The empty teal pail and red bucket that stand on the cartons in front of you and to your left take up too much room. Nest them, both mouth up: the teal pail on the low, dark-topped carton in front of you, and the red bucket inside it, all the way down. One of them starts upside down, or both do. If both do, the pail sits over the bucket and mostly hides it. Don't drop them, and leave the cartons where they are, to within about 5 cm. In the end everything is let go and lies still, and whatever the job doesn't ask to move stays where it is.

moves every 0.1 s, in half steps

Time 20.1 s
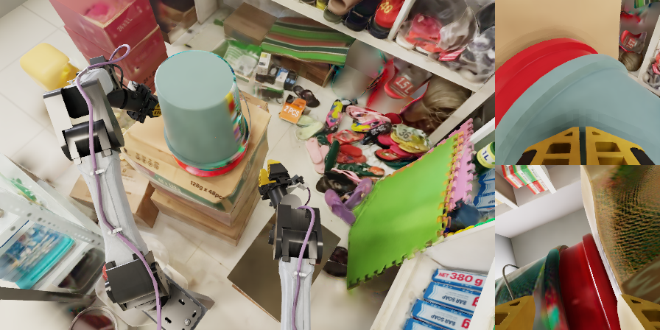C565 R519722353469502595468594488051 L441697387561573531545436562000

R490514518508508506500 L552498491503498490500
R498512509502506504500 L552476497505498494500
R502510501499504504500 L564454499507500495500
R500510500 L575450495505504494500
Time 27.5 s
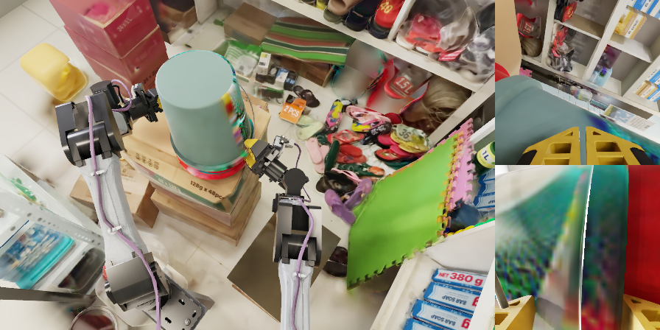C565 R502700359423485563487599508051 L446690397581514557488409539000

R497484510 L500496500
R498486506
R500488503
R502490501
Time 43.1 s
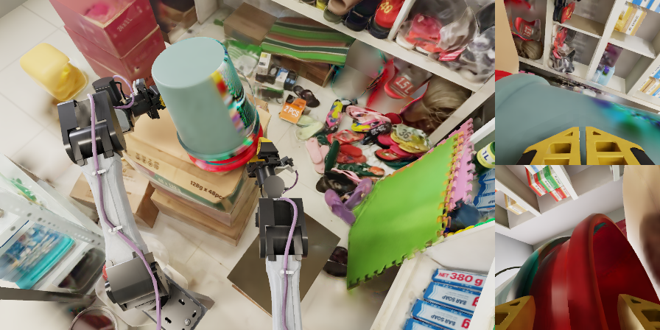C565 R512708365479494597461592497051 L448688398581514557492406534000

R503526497490502499500 L503496500
R503492503 L502496501
R502458510514502499500 L502496501
R503436515521502500500 L502496501
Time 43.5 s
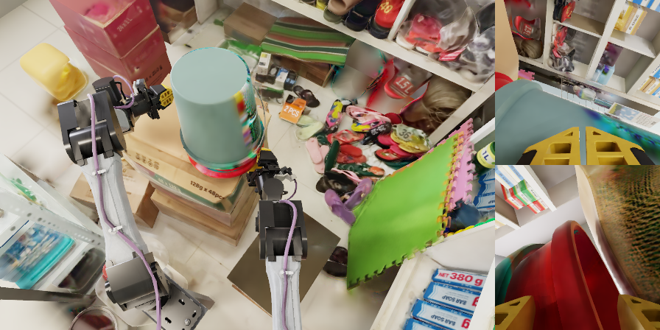C565 R512720362479509597461590483051 L448688398581514557492406535000

R503432515524502499500 L502496501
R503432515524502499500 L500496503
R503434515521502500500 L499496502
R503440515518502500500 L499496502
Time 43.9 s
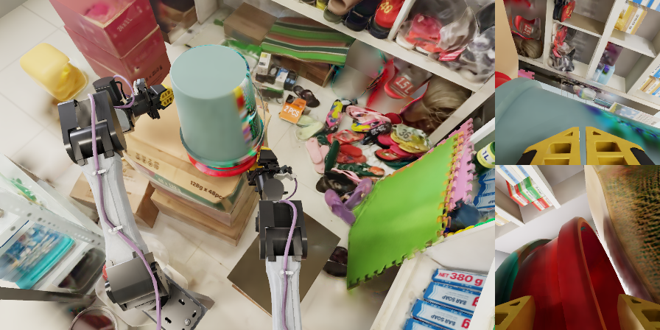C565 R512718363479504598461591487051 L448688398581514557492406534000

R502450513516500500500
R502460513511500499500
R501466514508500499500
R501470511507500501500
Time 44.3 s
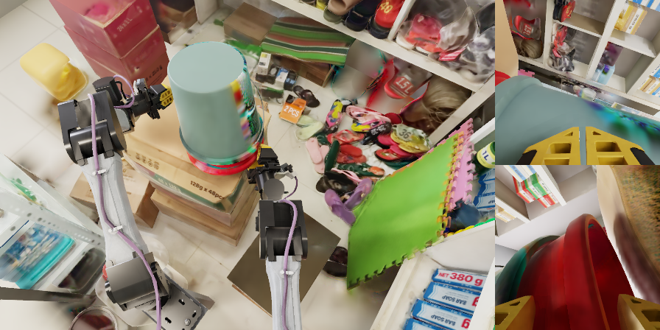C565 R512715363479501598461592490051 L448688398581514557492406534000

R499474510
R499482507
R500494503
R500508497
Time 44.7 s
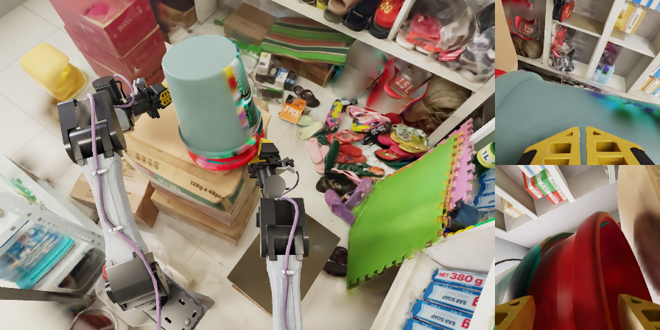C565 R513709365479496598461592495051 L448687398581514557492406534000

R500522494
R500530494492500501500
R500532494490500499500
R501532493490500499500
R498526496491498498500 L503504503
R497518497491496498500 L506506508
R493510499492492494500 L514512517500502497500
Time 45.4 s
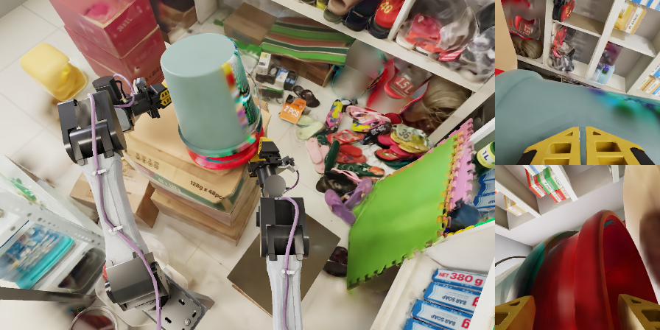C565 R513708365479494598461592497051 L448687399581514557492406534000

R489504501493486489500 L522518524500504497500
R482498503497476485500 L528534526498506496500
R478490505500470479500 L533562520495506493500
R484492507499476483500 L524584502488504492500
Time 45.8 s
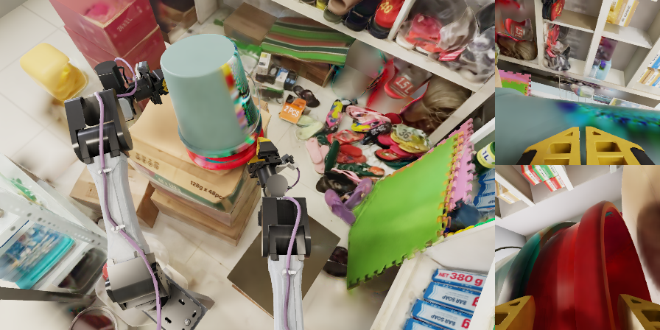C565 R511707365472494596465594495051 L451680406583510555495404526000

R484486507503474481500 L524592494484502491500
R484484510506470481500 L519582496487502491500
R487486510503474484500 L514568499490502494500
R485488506506472484500 L515564497491502495500
